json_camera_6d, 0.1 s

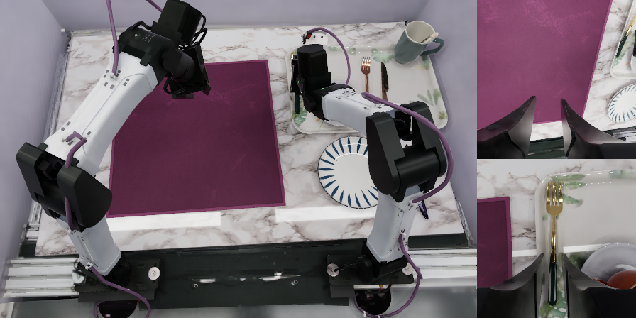R 180 -232 915, 2 -57 82, 100 1 -1, 24. L -95 -164 743, 14 -11 98, 96 -22 -17, 35. Camera 839, -1 -36 -93
{"right": {"position": [0.180, -0.232, 0.915], "rotation": [0.000, -0.823, -0.567, 1.000, 0.010, -0.014], "gripper": 0.024}, "left": {"position": [-0.095, -0.164, 0.743], "rotation": [-0.238, -0.968, -0.078, 0.960, -0.223, -0.167], "gripper": 0.035}}

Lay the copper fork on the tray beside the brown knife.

{"right": {"position": [0.178, -0.232, 0.913], "rotation": [0.009, -0.816, -0.578, 0.999, 0.026, -0.021], "gripper": 0.023}, "left": {"position": [-0.095, -0.164, 0.743], "rotation": [-0.238, -0.968, -0.078, 0.960, -0.223, -0.167], "gripper": 0.035}}
